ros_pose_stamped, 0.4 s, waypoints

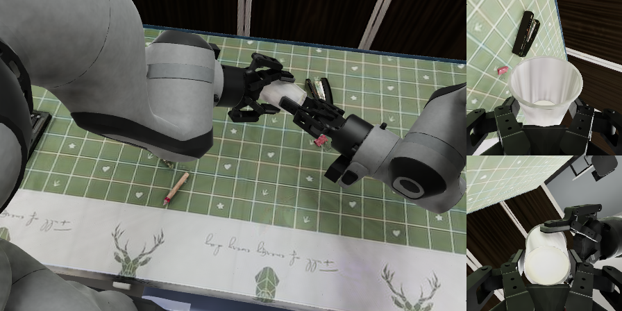R 469 -29 191, 45 89 0, -73 38 56, 54. L 478 0 195, 40 -78 -48, 50 -25 83, 61. Camera 6 -5 812, 45 10 -89, 20 -98 0
right_pose: {position: {x: 0.4685, y: -0.0289, z: 0.1905}, orientation: {x: -0.175, y: 0.686, z: 0.530, w: 0.467}}
right_gripper: {position: 0.0542}
left_pose: {position: {x: 0.4778, y: 0.0003, z: 0.1950}, orientation: {x: 0.791, y: 0.341, z: 0.037, w: 0.507}}
left_gripper: {position: 0.0614}

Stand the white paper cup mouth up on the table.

right_pose: {position: {x: 0.4684, y: -0.0286, z: 0.1905}, orientation: {x: -0.176, y: 0.686, z: 0.529, w: 0.466}}
right_gripper: {position: 0.0540}
left_pose: {position: {x: 0.4794, y: 0.0001, z: 0.1936}, orientation: {x: 0.792, y: 0.340, z: 0.038, w: 0.506}}
left_gripper: {position: 0.0613}
